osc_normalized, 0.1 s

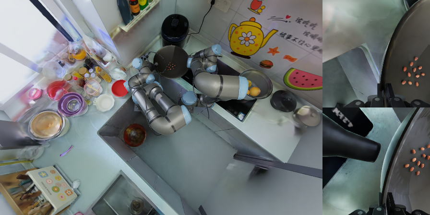R 395 -216 135, 23 55 -80, -15 83 53, 6. L 299 84 143, 43 -36 -83, 36 -77 53, 7. Camera -344 -14 1161, 25 3 -97, 4 -100 -2

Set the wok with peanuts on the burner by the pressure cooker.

[-0.008, -0.035, 0.007, 0.003, -0.004, -0.009, 1.00, -0.009, -0.035, 0.006, 0.000, 0.000, 0.000, 1.00]
